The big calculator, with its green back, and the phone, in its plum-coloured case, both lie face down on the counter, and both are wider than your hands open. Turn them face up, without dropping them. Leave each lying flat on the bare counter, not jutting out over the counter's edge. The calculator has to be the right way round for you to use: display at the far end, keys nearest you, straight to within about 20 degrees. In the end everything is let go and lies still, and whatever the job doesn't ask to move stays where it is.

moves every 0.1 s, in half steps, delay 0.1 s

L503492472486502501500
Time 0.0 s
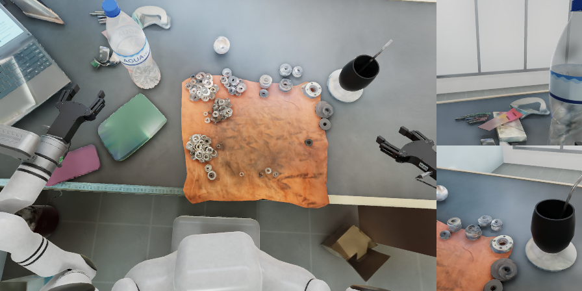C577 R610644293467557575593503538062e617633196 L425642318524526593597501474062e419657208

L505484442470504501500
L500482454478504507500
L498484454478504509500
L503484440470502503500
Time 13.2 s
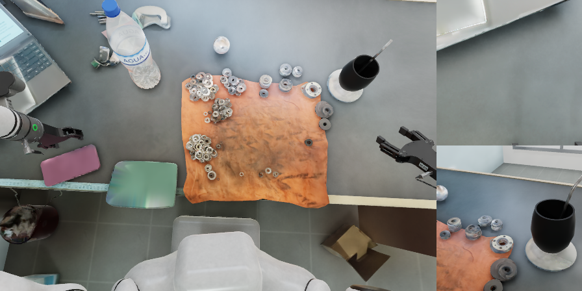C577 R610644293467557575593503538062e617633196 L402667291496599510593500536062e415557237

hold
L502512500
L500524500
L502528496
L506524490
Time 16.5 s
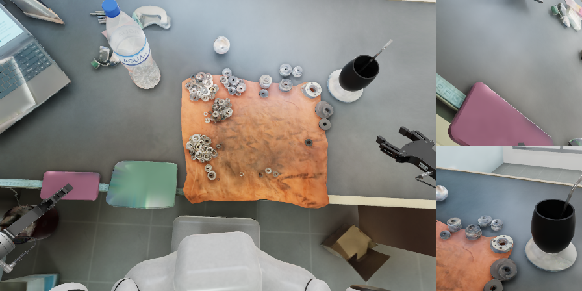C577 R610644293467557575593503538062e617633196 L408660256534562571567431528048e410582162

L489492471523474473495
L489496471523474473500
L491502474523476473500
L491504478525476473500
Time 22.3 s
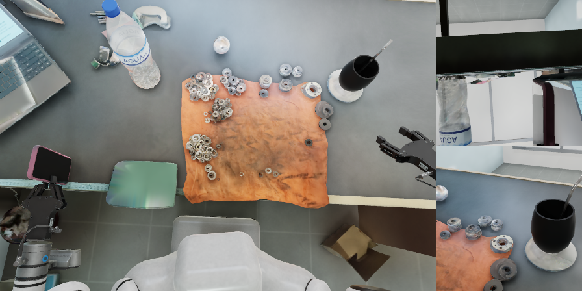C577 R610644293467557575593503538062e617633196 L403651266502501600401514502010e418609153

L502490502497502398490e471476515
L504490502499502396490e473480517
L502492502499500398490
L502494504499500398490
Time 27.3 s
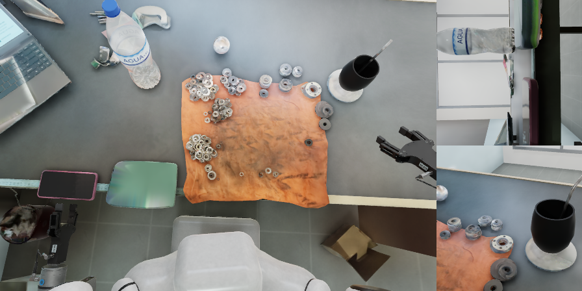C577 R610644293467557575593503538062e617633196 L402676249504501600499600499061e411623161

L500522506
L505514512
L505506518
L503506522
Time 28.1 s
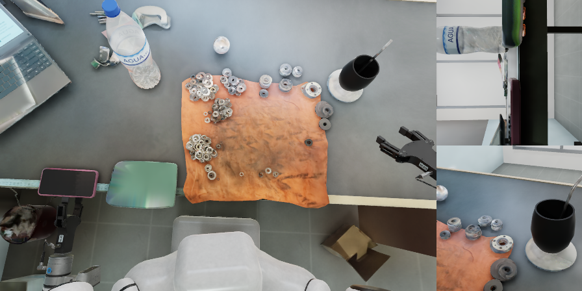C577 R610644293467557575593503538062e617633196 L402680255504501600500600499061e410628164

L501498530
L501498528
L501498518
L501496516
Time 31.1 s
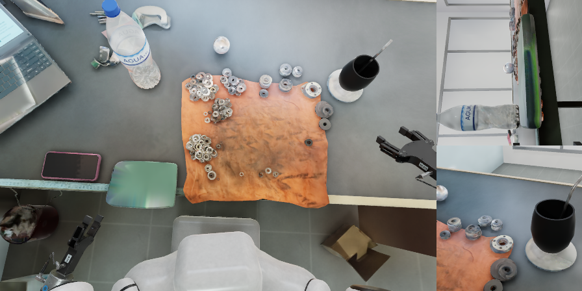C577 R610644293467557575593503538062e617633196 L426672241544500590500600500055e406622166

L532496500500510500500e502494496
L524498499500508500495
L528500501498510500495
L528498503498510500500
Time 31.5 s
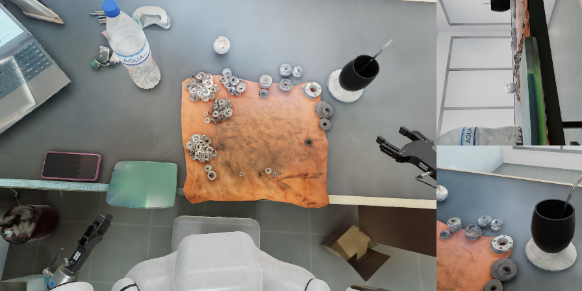C577 R610644293467557575593503538062e617633196 L432671242551500586500600500051e405621166

L524498501500508500500
L520498499500506500500
L518500499500506500500
L516500499498506500500
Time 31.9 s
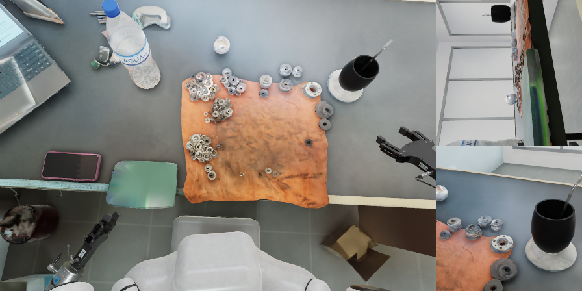C577 R610644293467557575593503538062e617633196 L436671242554500584500600501050e404620167

L518500501498506500500
L516498499500506500500
L510500498
L504500498
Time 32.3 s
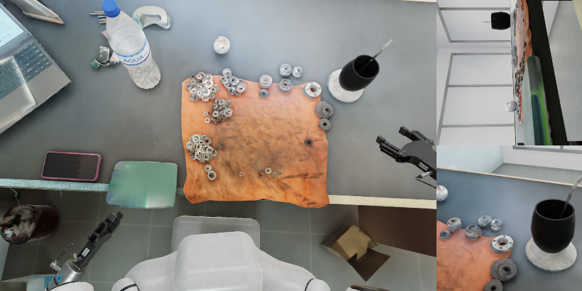C577 R610644293467557575593503538062e617633196 L439671243557500582500600500050e403619167

hold
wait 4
L513500517500500500492
L522500531500500500492
L522500533500500500495
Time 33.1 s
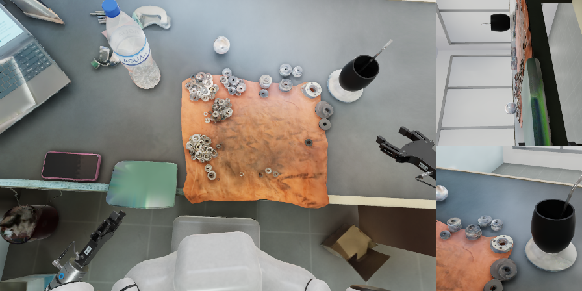C577 R610644293467557575593503538062e617633196 L441671245557500582500600500044e403619168

L511500519
L509498518500500500492
L509500520500500500492
L509498520500498500495
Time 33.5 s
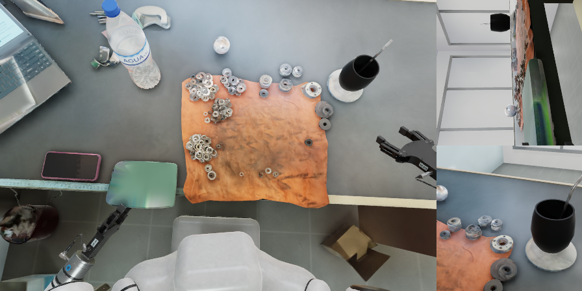C577 R610644293467557575593503538062e617633196 L444671249558500582500600500036e403619168

L507498516
L507498514
L505500514
L505500514
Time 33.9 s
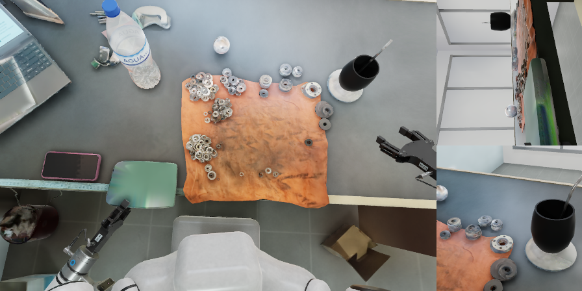C577 R610644293467557575593503538062e617633196 L446671251557500582500600499036e402619168

L503500512
L500500508502500500464
L498500504502500500464
L498500504500500500477
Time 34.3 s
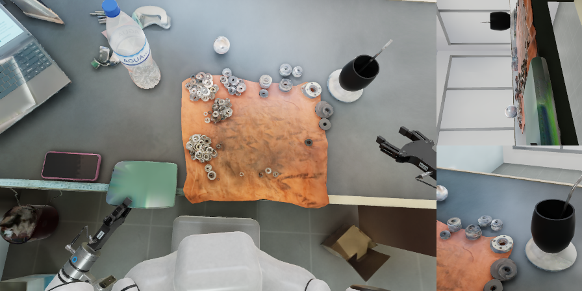C577 R610644293467557575593503538062e617633196 L447671253558500582500600500020e402620169

L500498502500500500481
L498498502500498500481
L498500502500498500481
hold
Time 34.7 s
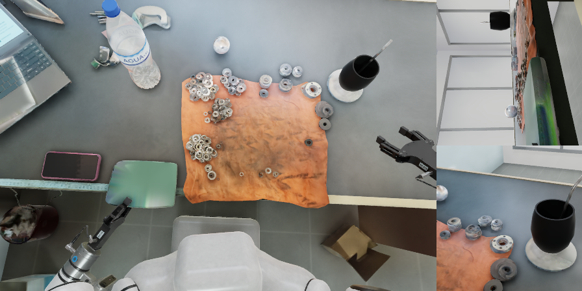C577 R610644293467557575593503538062e617633196 L447671253557500582500600500020e402619168

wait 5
L500470500500502500490
L500442502
L498414508500512500490
L499406512500518500490
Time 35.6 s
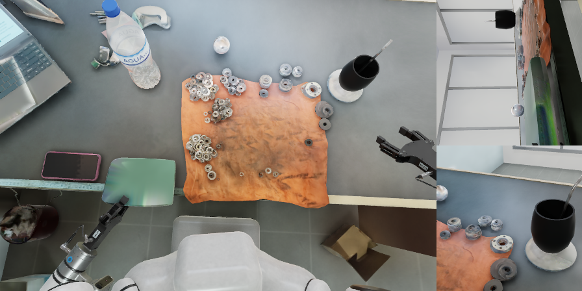C577 R610644293467557575593503538062e617633196 L446661254559500581500600499020e400611169

L499398516500522502490
L503398516500524500490
L502438508530516535490
L504480500561506567490
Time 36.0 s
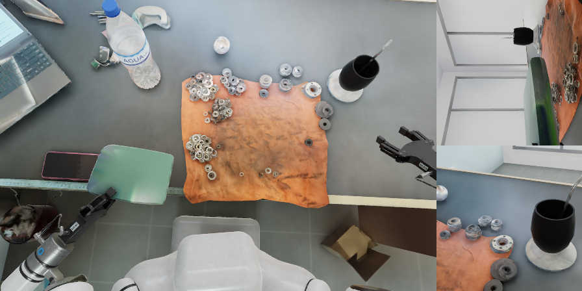C577 R610644293467557575593503538062e617633196 L446643258569500572490599511020e396598173

L502502494570500575490
L500498498572500573490
L500498498572500573490
L502500498572500573490e538544454
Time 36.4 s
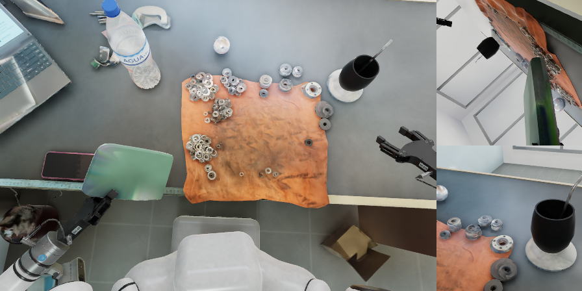C577 R610644293467557575593503538062e617633196 L446643258570501572442559556020e400600167

L502500498571498571490e542548456
L500498500573498571490
L502498500572500573490
L502496500572500573490
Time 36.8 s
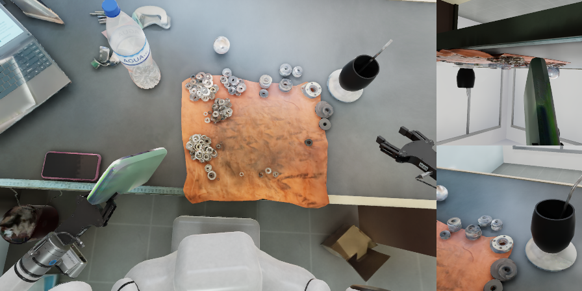C577 R610644293467557575593503538062e617633196 L446643258569502572429485569020e407609161

L502496498571500571490
L504496498573500571490
L502498498574500573490
L500498500572500573490
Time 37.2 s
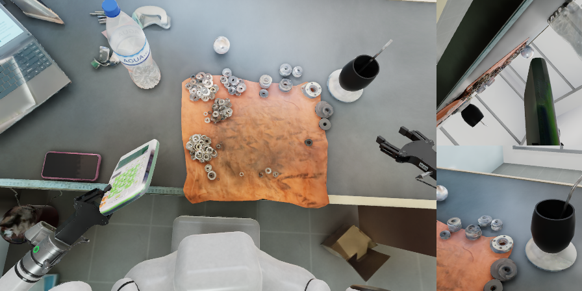C577 R610644293467557575593503538062e617633196 L446643257569501572458420542020e414619158

L502498500572500573490e542566502
L504496500574502573490e540568508
L504496502544500538490
L502496502510500506490
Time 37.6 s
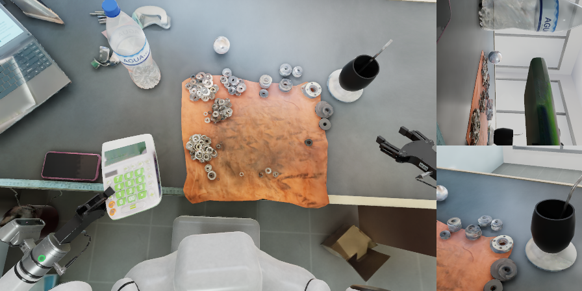C577 R610644293467557575593503538062e617633196 L446643257569500572501400500020e421629157

hold
hold
hold
L496530494
L492558490
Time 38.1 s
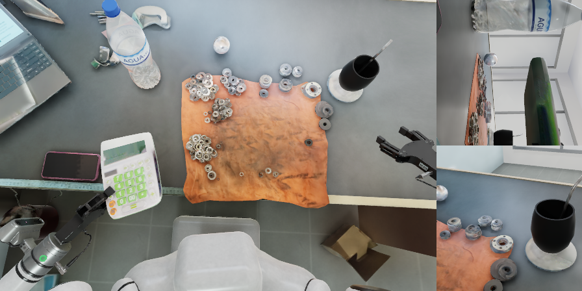C577 R610644293467557575593503538062e617633196 L446645257569500572501400499020e421631158

L492550492
L492546492
L492556490
L494550494
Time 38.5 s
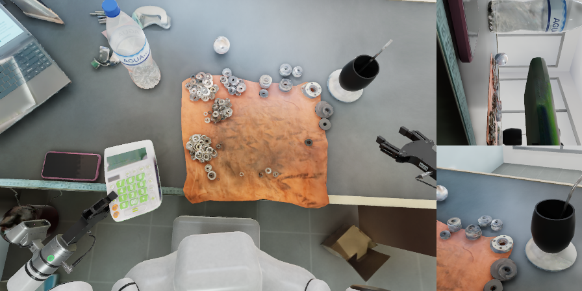C577 R610644293467557575593503538062e617633196 L443657255569501572501400500020e421635161

L496538494
L496534494
L496534494
L498526496
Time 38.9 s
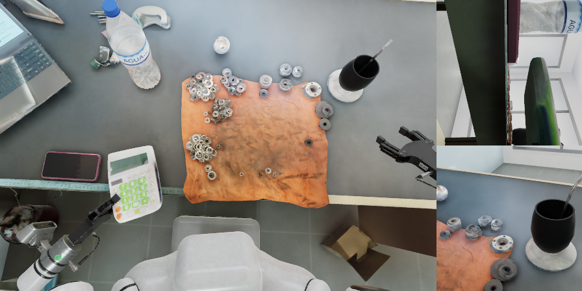C577 R610644293467557575593503538062e617633196 L442664254569501573501400500020e421639164

L500522496
L500516498
L502514498
L502514498
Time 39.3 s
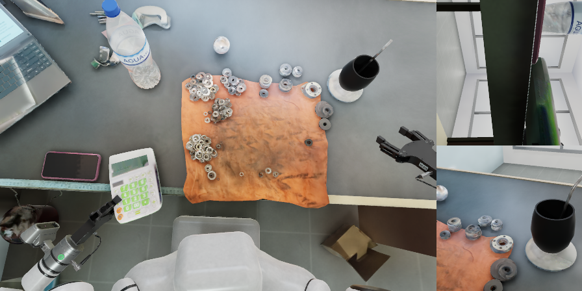C577 R610644293467557575593503538062e617633196 L441668253569501573501400500020e420640166

L502516498
L502512500
L504506500
L504504500
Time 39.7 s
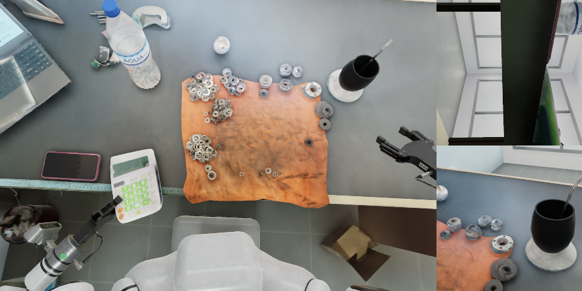C577 R610644293467557575593503538062e617633196 L441670253569500573500400500020e420641168

L504502498500502500520
L504500498500502500520
L504500498500500500517
hold
